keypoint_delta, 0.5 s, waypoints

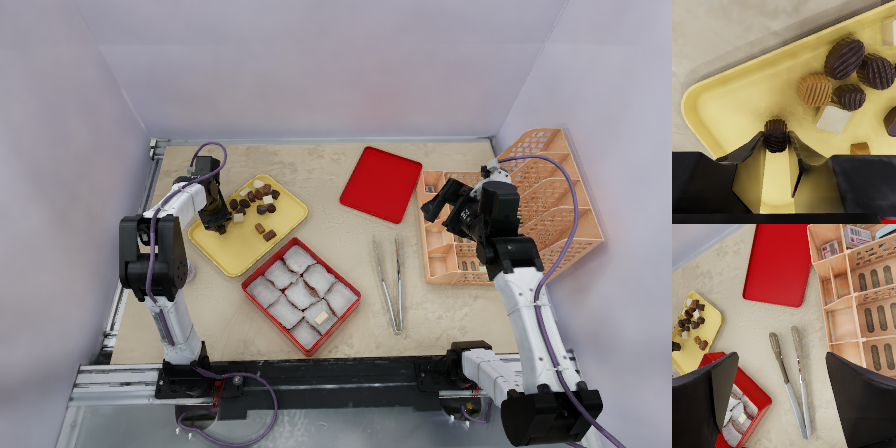R 258 727 461, -14 56 82, 89 42 -14, 87. L -314 944 550, -16 94 31, 90 1 44, 22. Camera 979, 2 86 51, 100 -2 0

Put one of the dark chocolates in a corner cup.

R500500500 L562413451538484523558484565
